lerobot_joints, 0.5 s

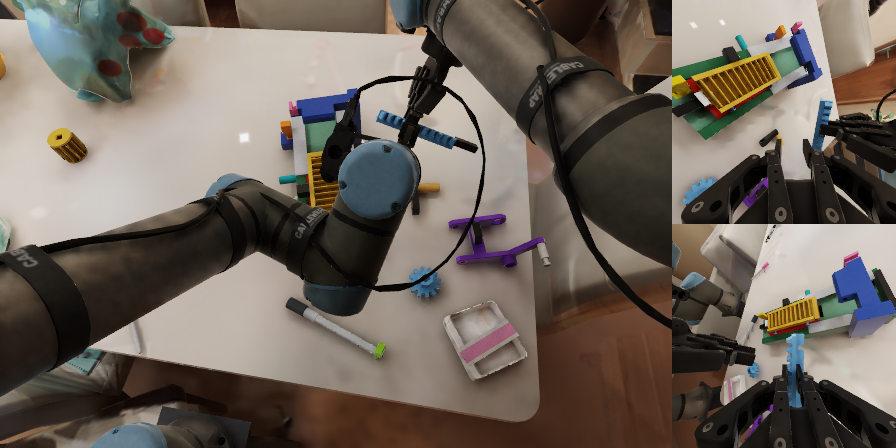R joints -63 -130 -59 -103 121 -76, 595 9 179, -51 34 -79, 86 19 -48, 14. L joints -110 -95 -127 -11 100 -90, 497 21 180, 63 -3 -78, 74 -28 61, 35. Camera 84 12 758, 45 15 -88, 16 -98 -8
{"right_j1.pos": -62.7, "right_j2.pos": -130.4, "right_j3.pos": -58.8, "right_j4.pos": -103.1, "right_j5.pos": 121.3, "right_j6.pos": -75.5, "right_grip.pos": 17, "left_j1.pos": -110.4, "left_j2.pos": -94.6, "left_j3.pos": -127.4, "left_j4.pos": -11.1, "left_j5.pos": 99.7, "left_j6.pos": -90.3, "left_grip.pos": 40}

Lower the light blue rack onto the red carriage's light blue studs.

{"right_j1.pos": -62.7, "right_j2.pos": -131.0, "right_j3.pos": -61.0, "right_j4.pos": -100.9, "right_j5.pos": 128.0, "right_j6.pos": -67.4, "right_grip.pos": 0, "left_j1.pos": -118.6, "left_j2.pos": -100.7, "left_j3.pos": -127.5, "left_j4.pos": -2.8, "left_j5.pos": 111.4, "left_j6.pos": -88.8, "left_grip.pos": 41}
